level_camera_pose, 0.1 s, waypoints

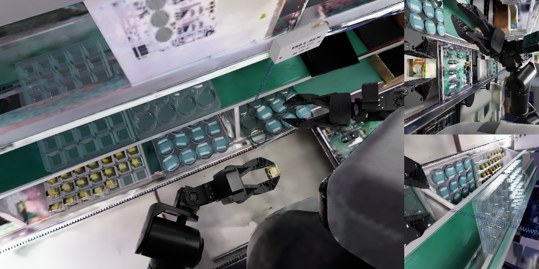R 248 635 271, -85 49 18, 12 -15 98, 40. L 191 622 94, 90 31 31, 32 1 -95, 31. Camera 852, 0 95 30, 100 0 0
R562659318415549518512485598040 L548656273590531531532501405031

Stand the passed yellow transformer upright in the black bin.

R558660289416553487481494598041 L548656273590531530532500405018
